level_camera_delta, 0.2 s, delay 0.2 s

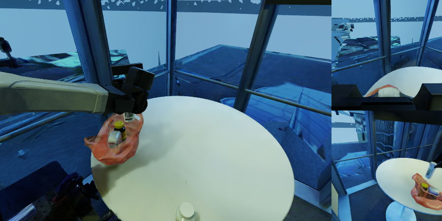R -141 306 554, -39 17 90, 92 -2 40, 40. Camera 553, 2 54 84, 100 -4 0

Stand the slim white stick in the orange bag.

R499523500498500502460
